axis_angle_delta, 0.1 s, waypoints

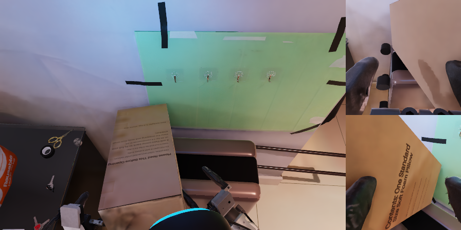R 218 -72 277, 88 46 6, 46 -89 3, 76. L 250 188 263, 83 -44 -33, -42 -90 13, 76. Camera 3 4 946, 55 -9 -83, -26 -96 -6

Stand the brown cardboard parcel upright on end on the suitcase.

right position: 0.3 1.9 4.3; rotation: 0.12 -0.73 0.67 8.2; gripper: 7.9
left position: 0.3 -3.4 4.5; rotation: -0.48 -0.27 -0.84 8.5; gripper: 7.9
